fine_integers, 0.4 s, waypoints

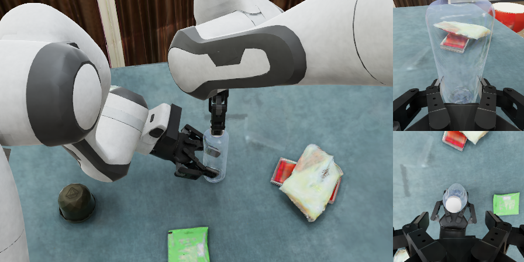R 443 -91 233, 1 0 -100, -98 17 -1, 85. L 447 -89 54, -23 -83 -50, -97 26 2, 49. Camera -99 39 887, 61 -10 -79, -16 -99 0
44303,-9097,23299,-20188,24032,-86,8492,44683,-8904,5378,13424,-17305,7533,4858

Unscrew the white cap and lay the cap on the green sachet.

44547,-9301,23211,-20185,24064,-111,8494,44693,-8896,5391,13419,-17301,7522,2965
